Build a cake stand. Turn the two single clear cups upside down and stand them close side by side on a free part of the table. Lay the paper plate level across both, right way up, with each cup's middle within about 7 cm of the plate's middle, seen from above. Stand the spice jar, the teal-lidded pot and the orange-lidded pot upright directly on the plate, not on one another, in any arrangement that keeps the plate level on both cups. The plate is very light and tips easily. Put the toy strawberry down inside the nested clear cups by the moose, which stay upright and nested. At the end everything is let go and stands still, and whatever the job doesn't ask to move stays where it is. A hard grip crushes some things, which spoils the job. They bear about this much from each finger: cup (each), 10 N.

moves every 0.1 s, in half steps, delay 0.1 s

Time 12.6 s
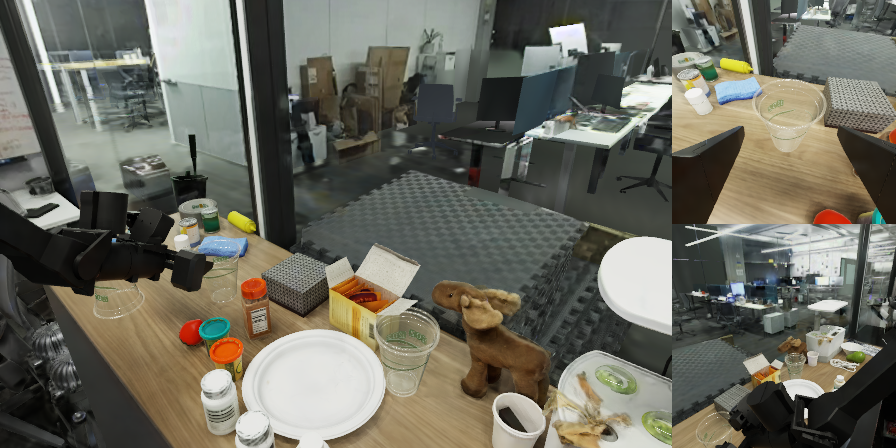C526 R434595412542545579588499453086

R517546528508500496500
R517544534508500496500
R521536538
R521528540
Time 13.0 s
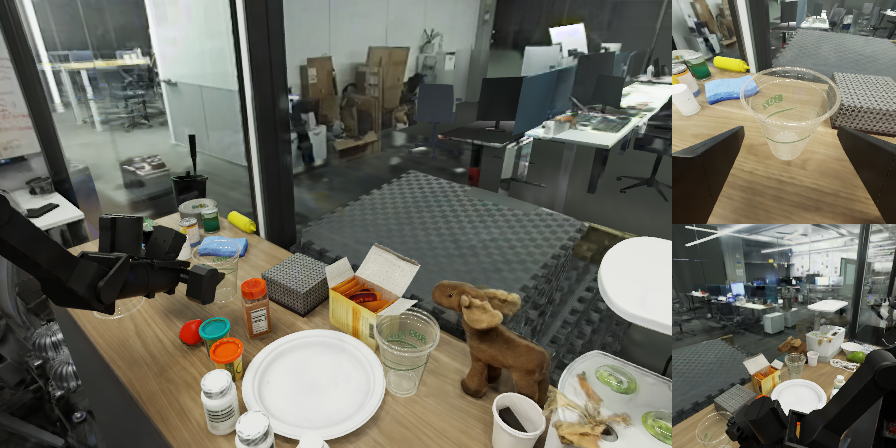C526 R437603417543540581588499453086

R521520538
R519514534
R512512522
R508508514
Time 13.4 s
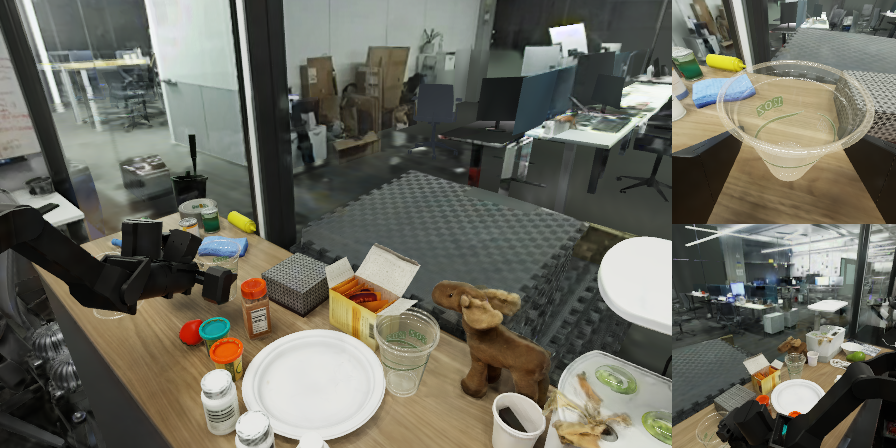C526 R441609424544539581588499453086

R504504506
hold
R500502500500500500488
R500502502500500500488
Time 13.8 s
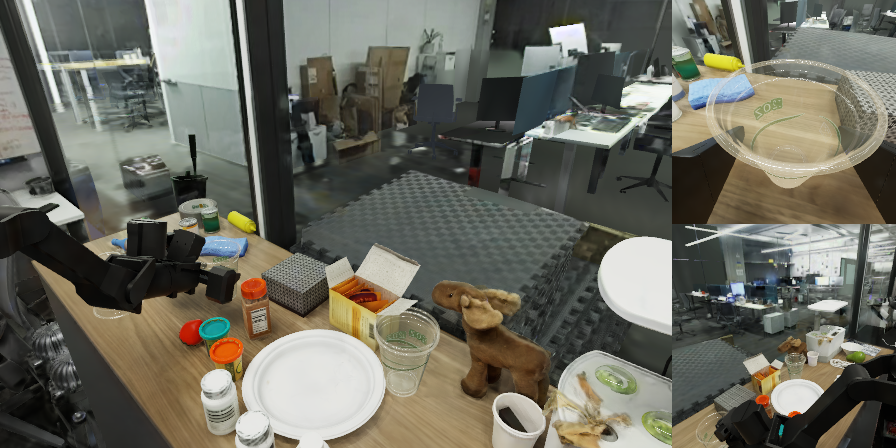C526 R442610426544539581588499453081

hold
hold
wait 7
R494486498
R488472496
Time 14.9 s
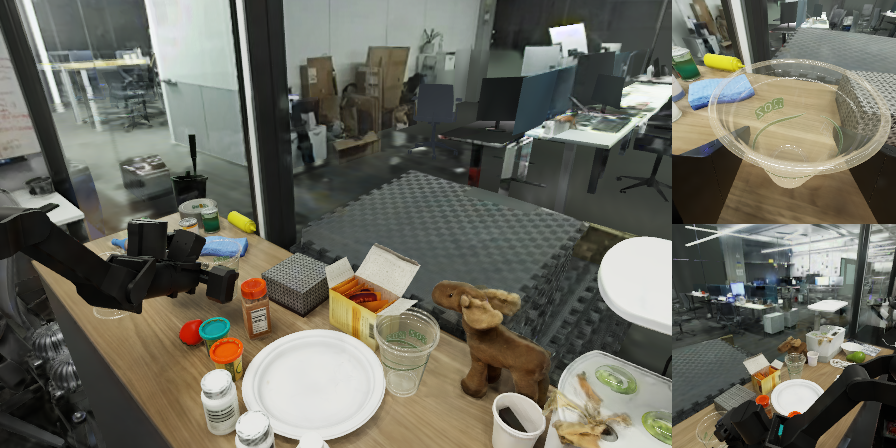C526 R442610426544539581588499453076

R476446492
R466424491
R472434493
R478452494
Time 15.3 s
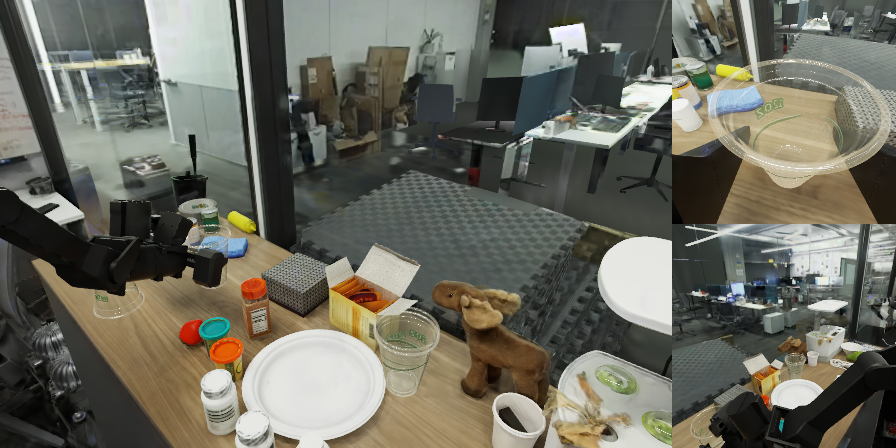C526 R437599425543539581589499454076

R492476496
R500494496
hold
hold
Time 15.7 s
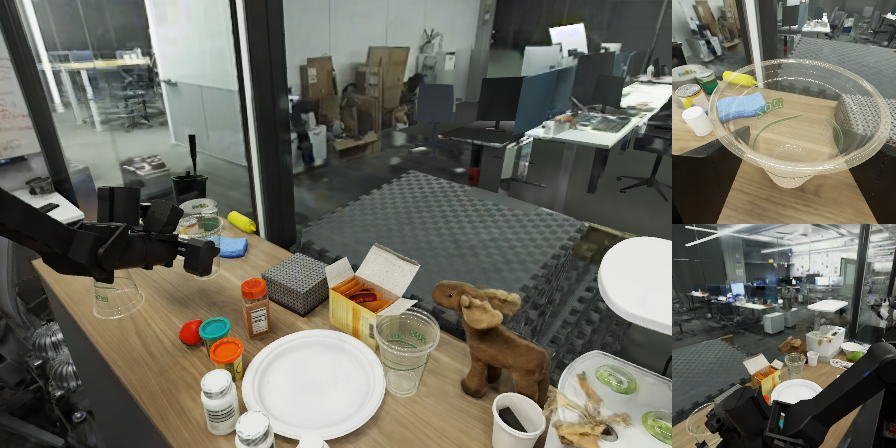C526 R435595425543539581588499453076

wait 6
R498500502506502510500
R498500502510504518500
R494500504521508540500
R492502506531512557500
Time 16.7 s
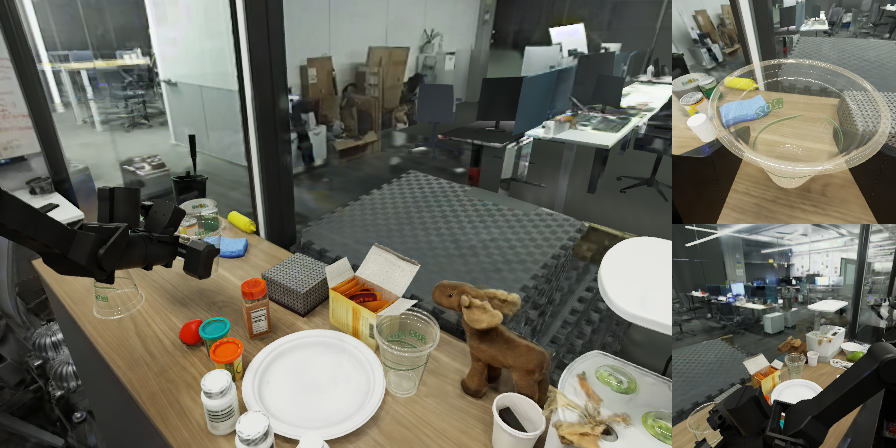C526 R435594425542539582587509451076

R490502510540516577500
R488500510542518585500
R488502510540520591500
R488502510538518593500
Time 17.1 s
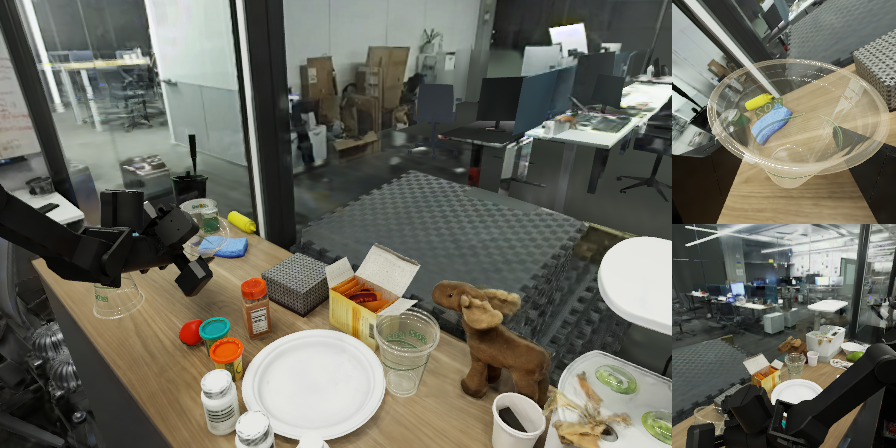C526 R433594427536536586565556449076

R488500510536516593500
R488502510534516595500
R486504510530514597500
R488502510528514597500
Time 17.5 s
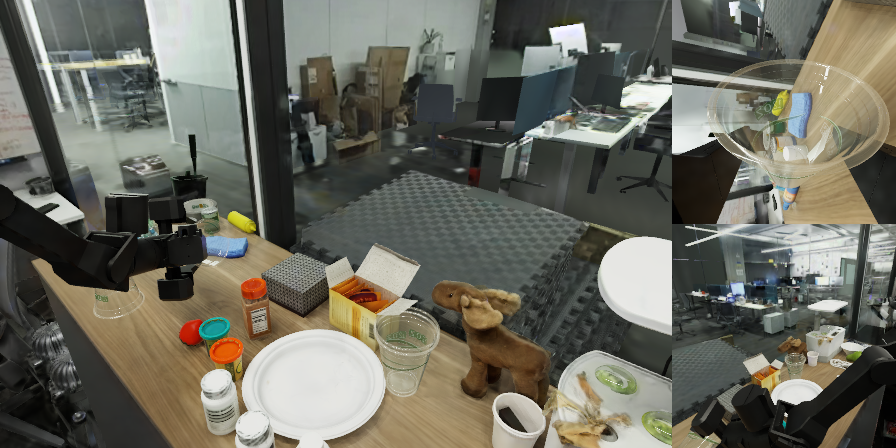C526 R430594429525534591499594465076

R486498512526514597500
R486500512524514600500
R488500510520512602500
R488502510518510602500
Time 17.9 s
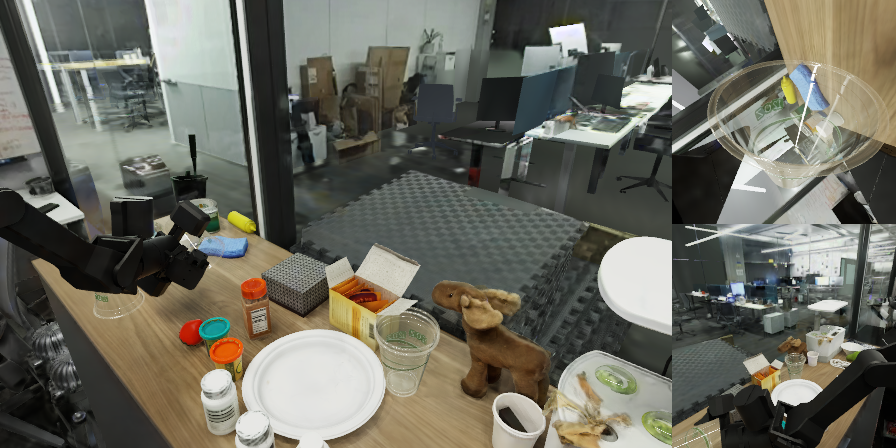C526 R427594431515531594434574486076

R490508510514510594500
R488518510510510588500
R492534508507508570500
R494546506505506554500
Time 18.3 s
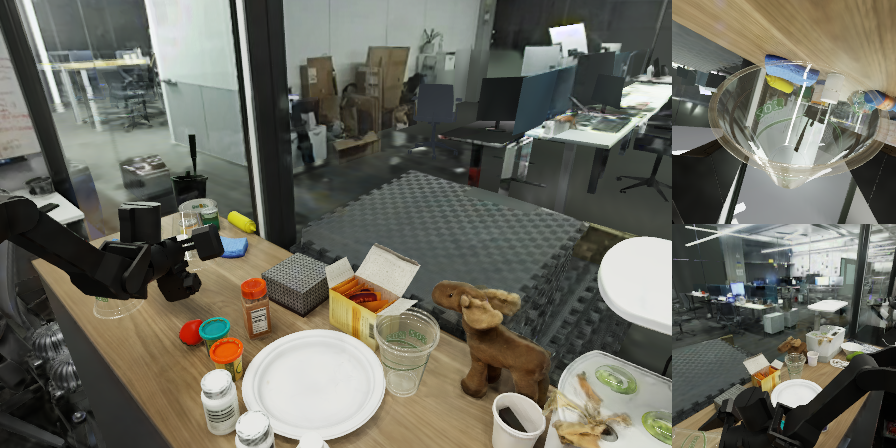C526 R425597433506529595402521500076

R496554500503504532500
R496552496500502518500
R490536488500502506500
R486524482
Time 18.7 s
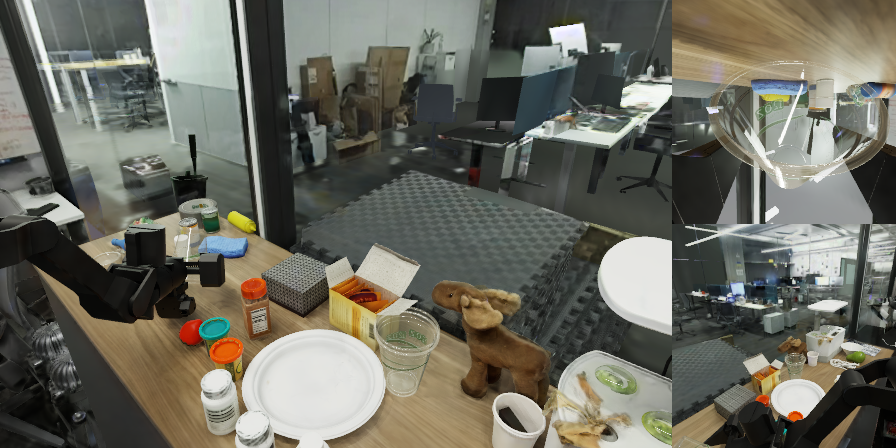C526 R425606433504528596400501504076

R477516474498500500500
R473512469494498502500
R473514465490500502500
R475516467488500500500
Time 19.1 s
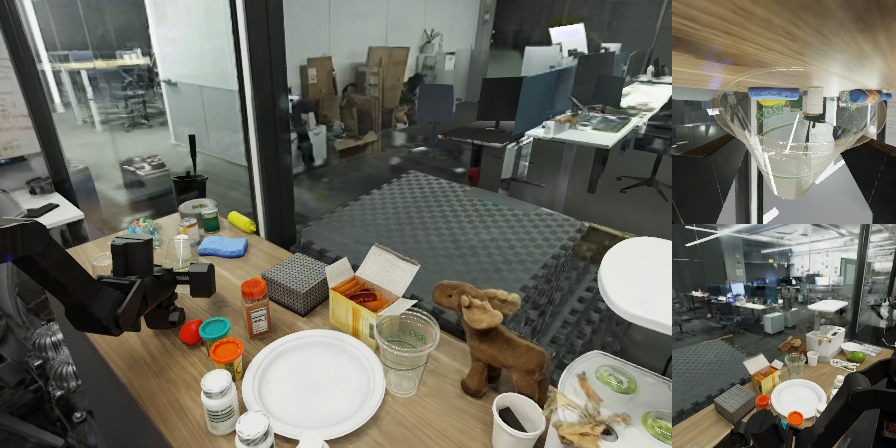C526 R420608427504530595400500504076

R477516470486500500500
R481516474486500500500
R486508482490500500500
R492506488494500500500
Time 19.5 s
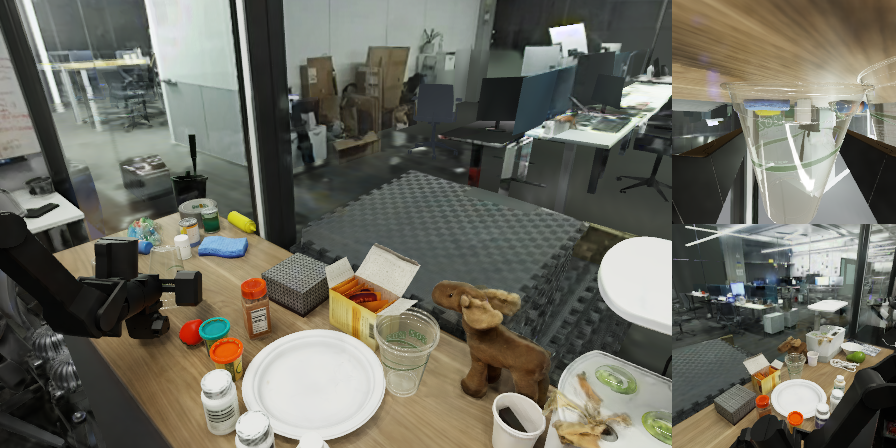C526 R416610421503538592400500504076

R496504494
hold
hold
hold
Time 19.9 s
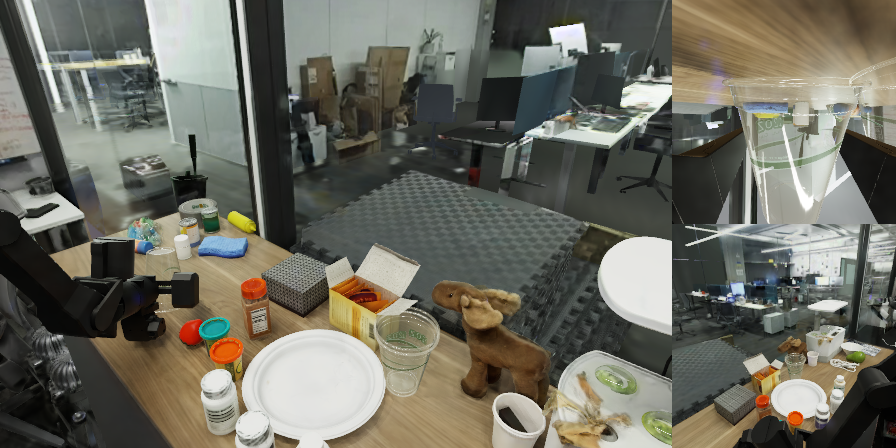C526 R415611420503540592400500504076

R502502500500500500510
R502500500500500500510
R500492494498500500506
R498484490
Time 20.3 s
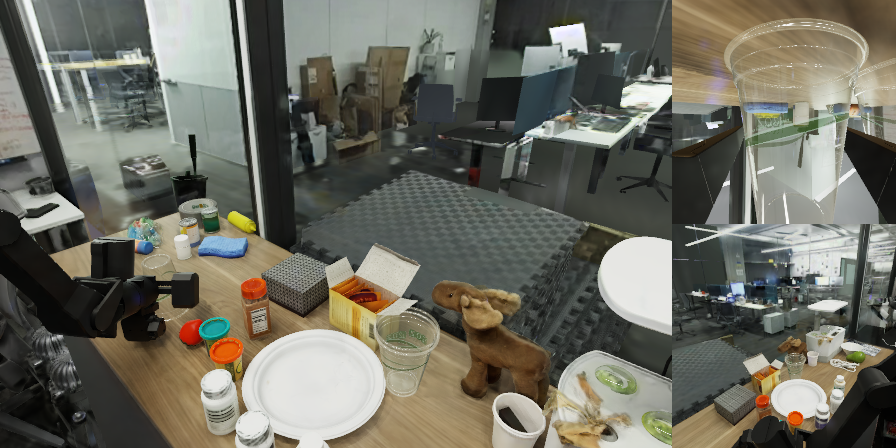C526 R415611420503540592400500504088

R500464476494500500500
R499446468492500500500
R501430458486500494500
R501426454484500490500
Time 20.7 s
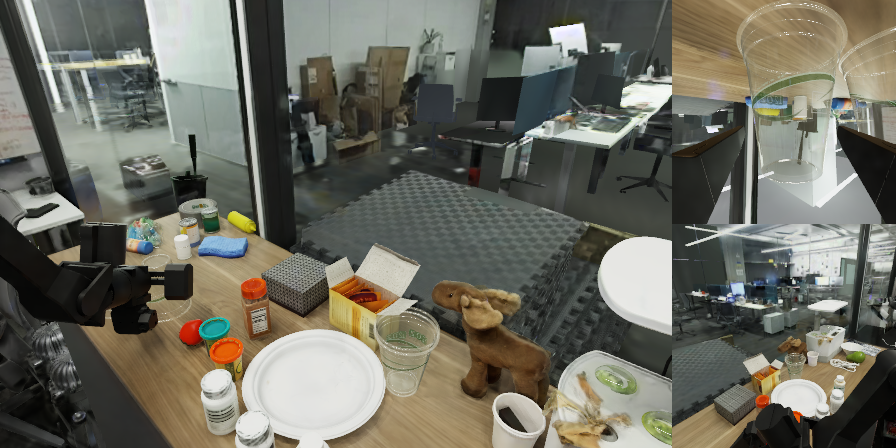C526 R415602415503544590400500504086

R503440458481496472500
R509460464479494458500
R515484472475488443470
R518498478473484433470
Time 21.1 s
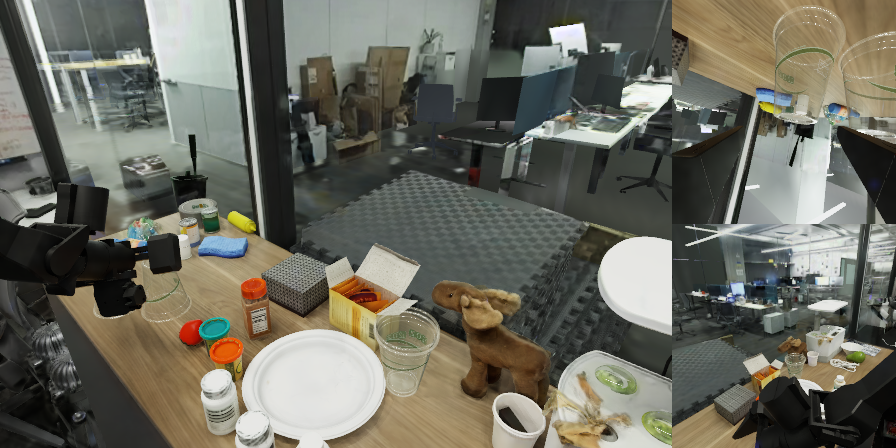C526 R416592407511555583402522498079

R518508480469480431484
R518506480467478431506
R520508480463478437500
R518506482461476439500
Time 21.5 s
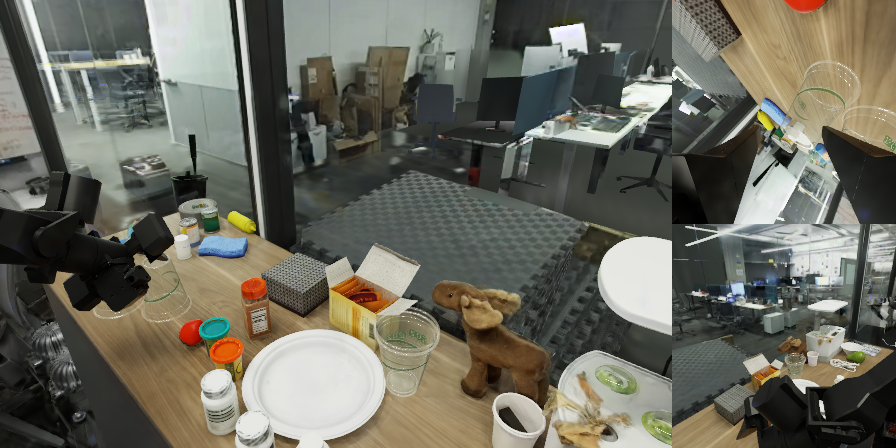C526 R419593403526564572425560474057

R518508480457472445500
R518512480453470447500
R520510480451468451500
R520510480451468455500
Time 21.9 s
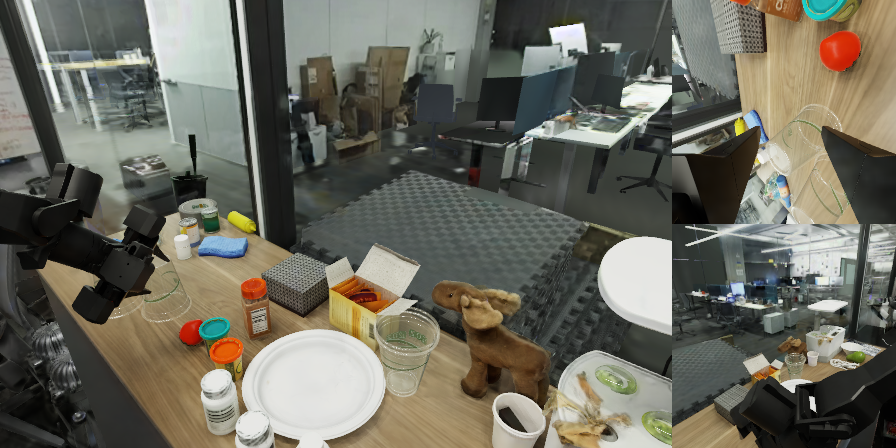C526 R423595399537572558459569440056

R516508480451464461500
R518510478449462465500
R516510480449460469500
R516510482449460471500
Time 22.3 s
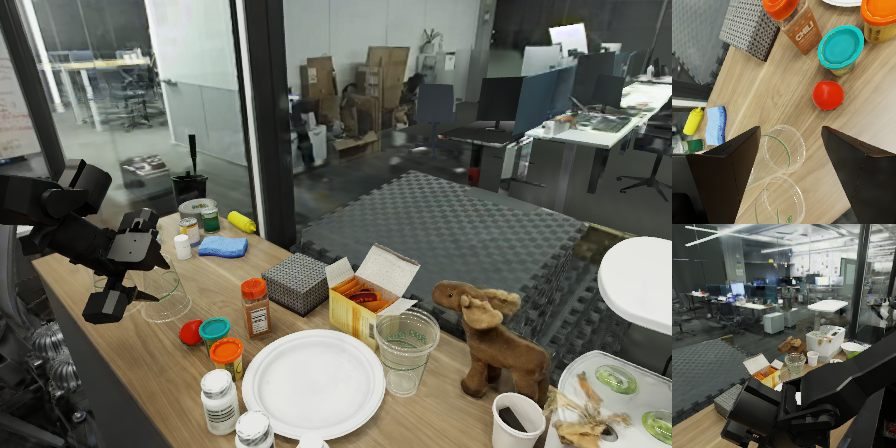C526 R426596394543579543496549413056

R518510480450458477500
R518508478450456481500
R516508482456460487500
R514508484462464491500
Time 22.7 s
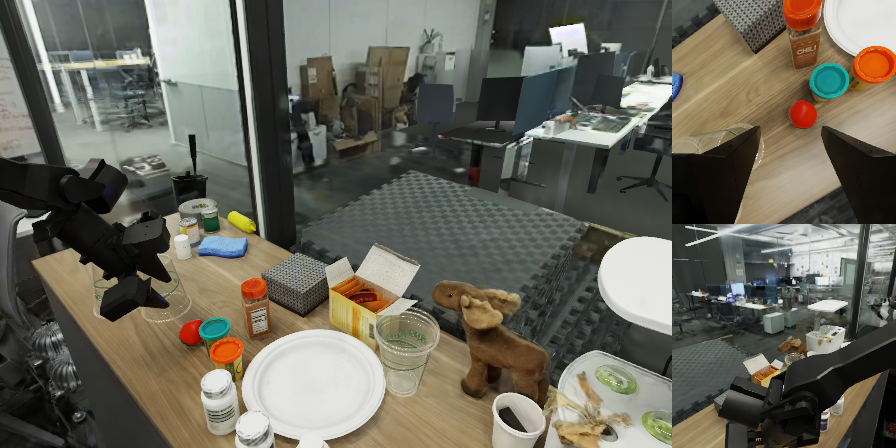C526 R429598390544586527529515405056

R508506490474474495500
R506504492484482496500
R502502498494492498500
hold
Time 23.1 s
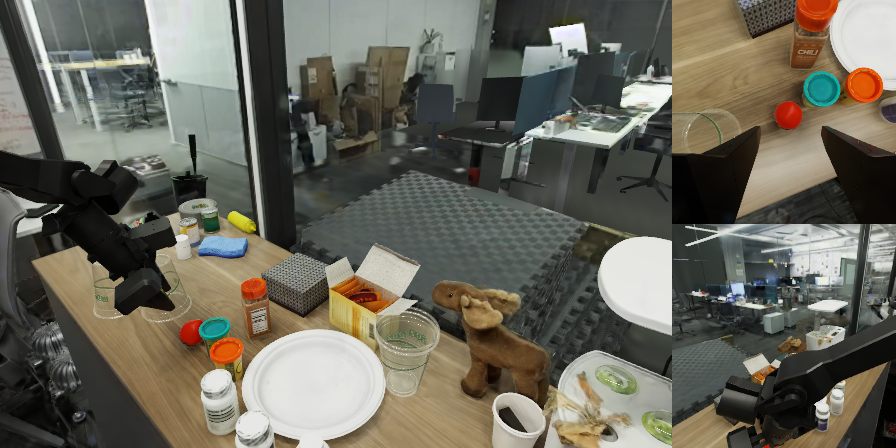C526 R431599388543588520545499411056

hold
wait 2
R502508502
R506516502
R512534506
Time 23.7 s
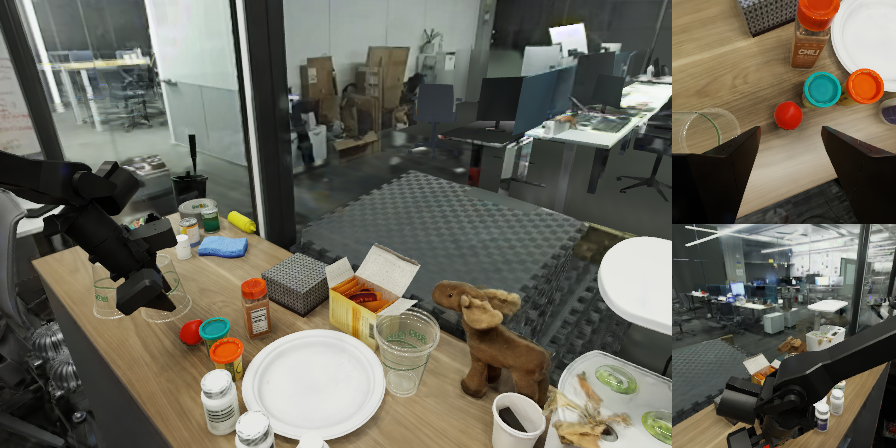C526 R431600388543588520545499411056

R516548510
R518554512
R522554512
R518546510
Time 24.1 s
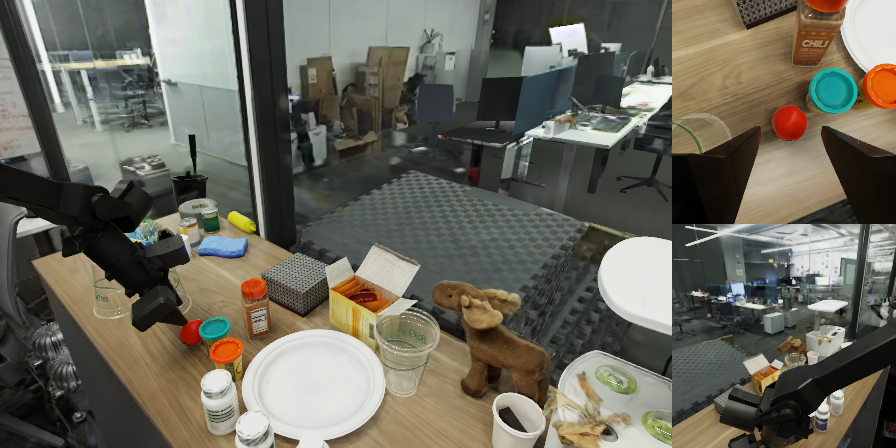C526 R434609390543588520545499411056

R516536508
R510520506
R506512506
R502506504500500500468
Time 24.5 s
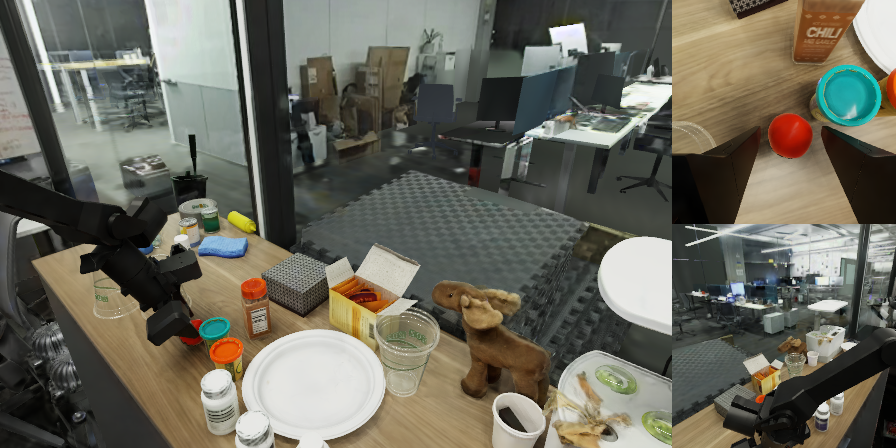C526 R437616391543588520545499411056

R502500502500500500468
R500500500500500500482
R500502500500500500493
R500500500500500500493
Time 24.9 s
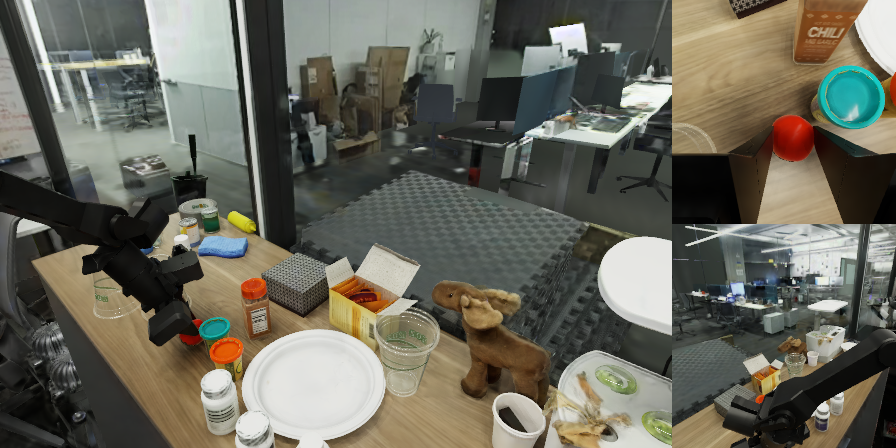C526 R438616391543588520545499410032

R498500500500500500493
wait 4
R500490500
R500480498
R500448500
R504422500
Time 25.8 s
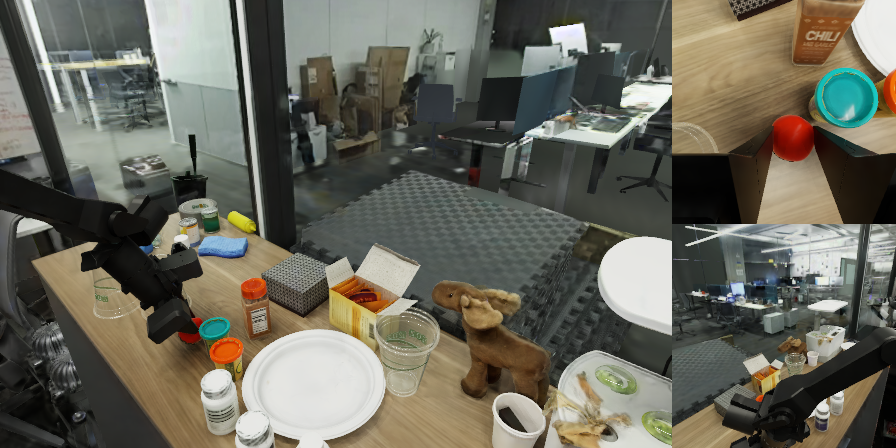C526 R437614391542588519545498410032

R506396500500498500490
R512380496
R528386489502496498490
R544400483
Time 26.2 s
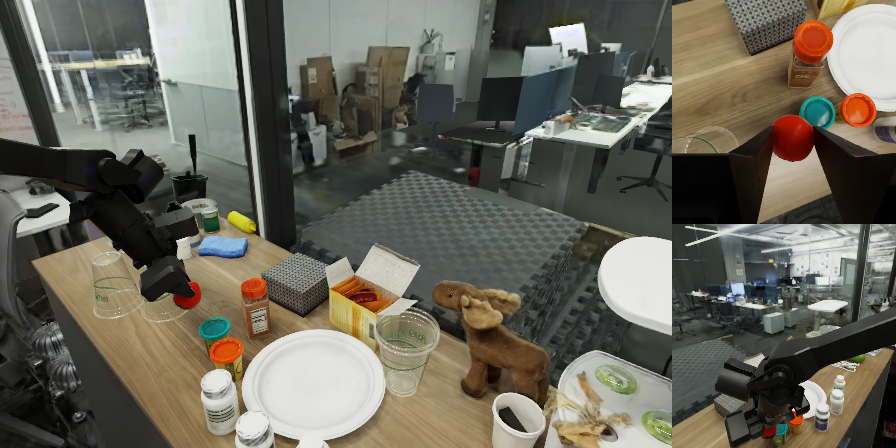C526 R439593391542588520545498411031

R573438472502496498490
R593460464
R613484456500496496490
R623492451500496496490
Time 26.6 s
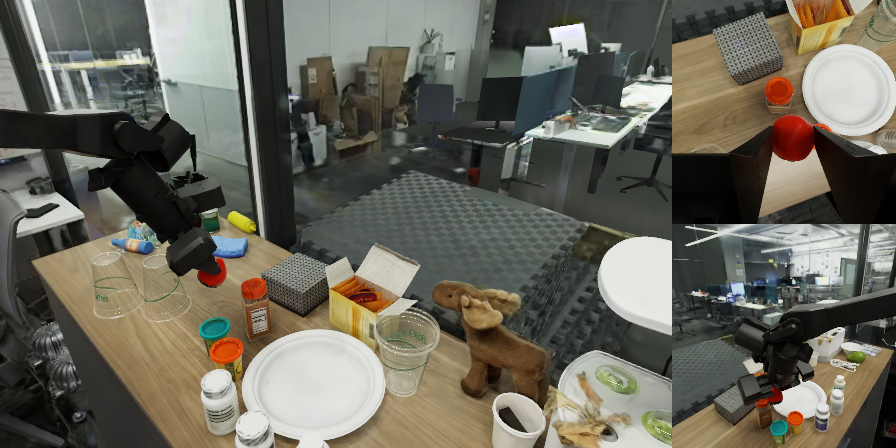C526 R452582386542588522547499412031

R623498451502494496490
R625496451502494496490
R625496451502494498504
R625496453502492498500
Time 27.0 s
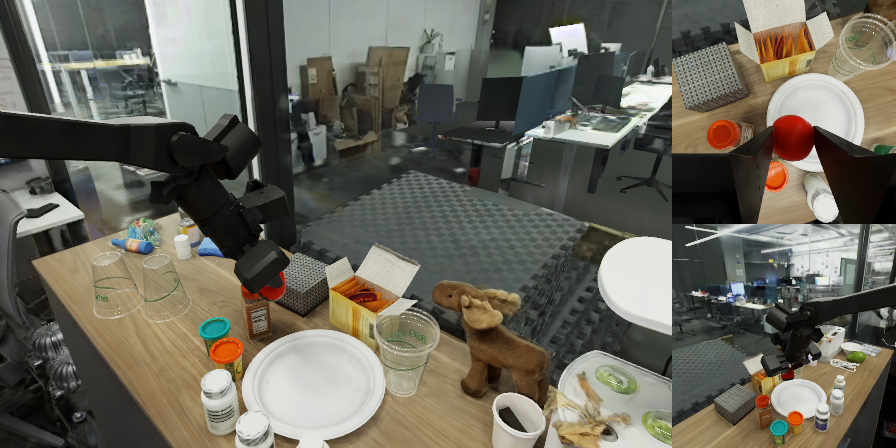C526 R480581375543587524551499414031

R625494451502492496490
R625496451500490496490
R611494458500490496490
R597496462502490496490
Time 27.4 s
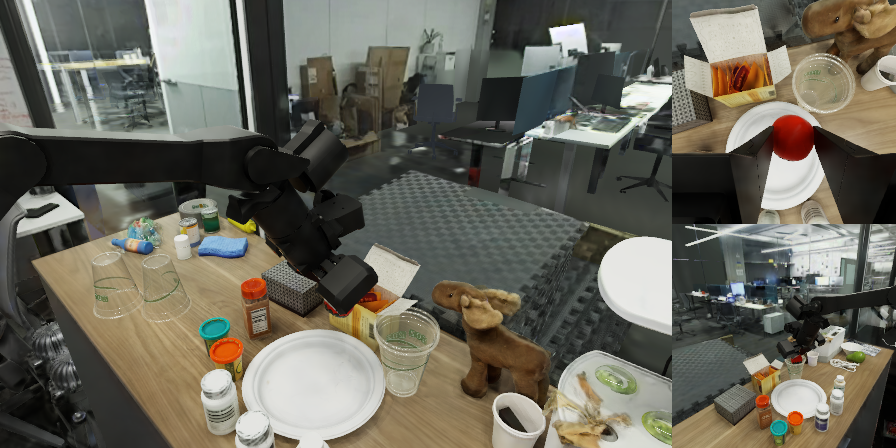C526 R505581365542586528556499417031

R565496475502492498504
R544496483502494498500
R518498494500498500490
R506498500
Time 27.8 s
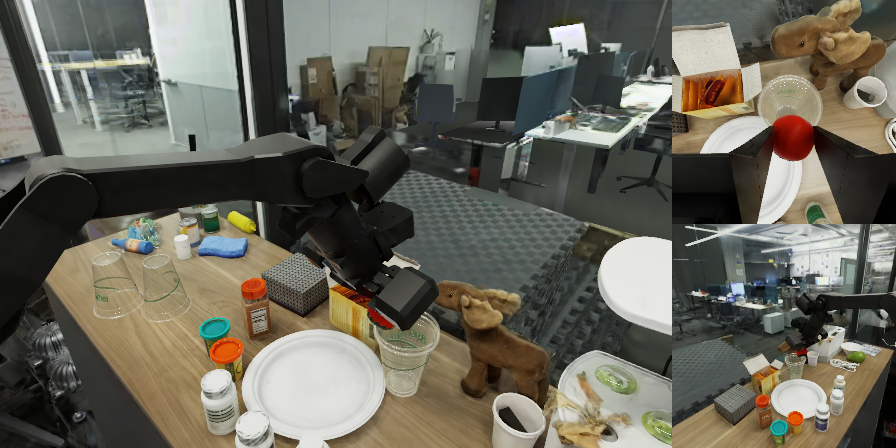C526 R518581360542585531559500419031

hold
R500498502500500500504
hold
R500498500500500500490
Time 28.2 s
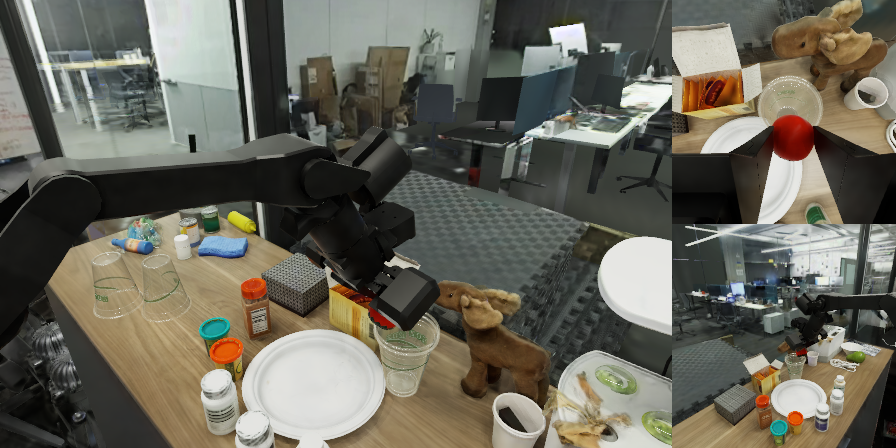C526 R518581360542585531560500420031

hold
hold
R500500500500500500504
R508502506502500498500
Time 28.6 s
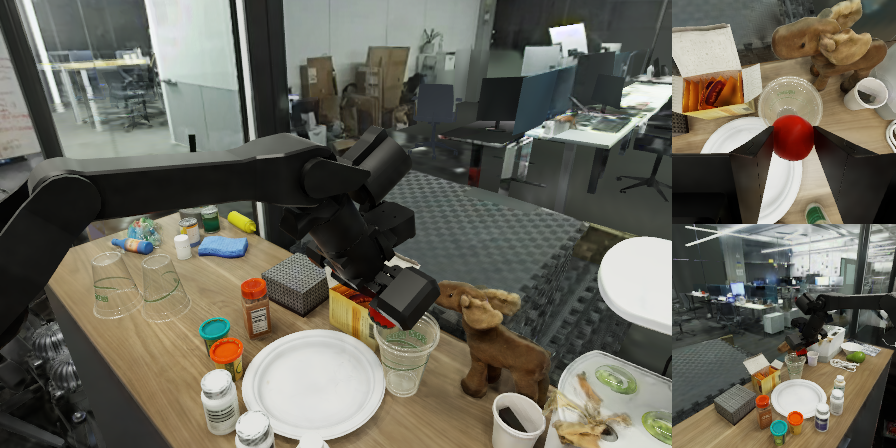C526 R518581360542585531560500420031

R512504510504500496500
R526510519508500490490
R536516523510500488490
R541530527510500488490
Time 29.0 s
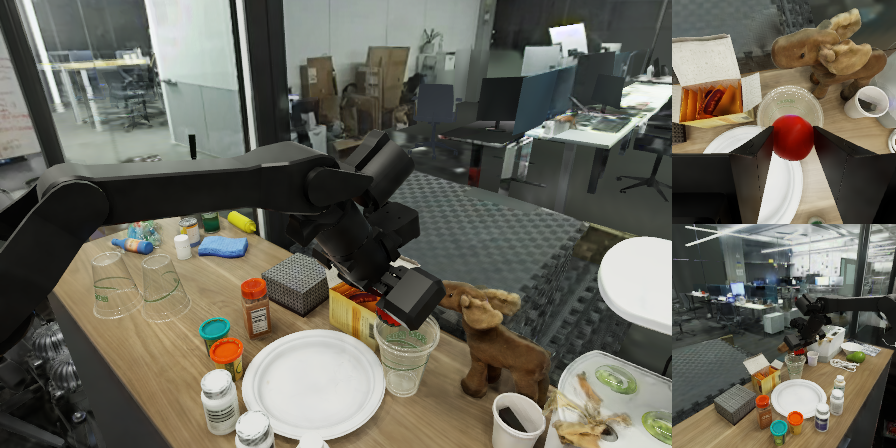C526 R521582363546582534559500420031

R539538527508500488504
R528546521504500494500
R516550514
R510546506498500502490
